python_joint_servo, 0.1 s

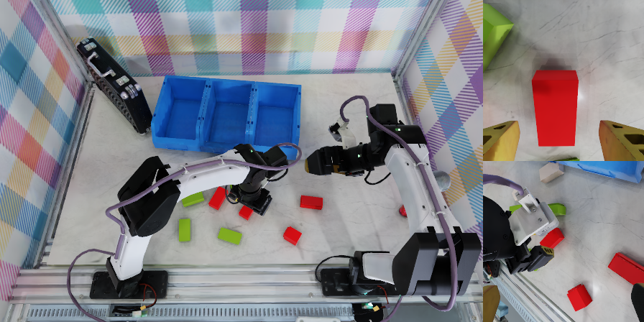R joints -1 73 64 -69 -42 -10, 242 -198 199, 18 66 -73, 29 -74 -60, 95. L joints -57 117 88 -60 0 -25, 211 -19 46, 0 0 -100, -53 -85 0, 57. Camera -165 -12 950, 50 1 -87, -1 -100 -2
right.servo_j([-0.023, 1.273, 1.125, -1.196, -0.730, -0.172])
right.gripper.move(0.095)
left.servo_j([-0.993, 2.046, 1.543, -1.053, -0.005, -0.435])
left.gripper.move(0.057)

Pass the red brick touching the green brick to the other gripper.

left.servo_j([-0.993, 2.055, 1.518, -1.022, -0.009, -0.438])
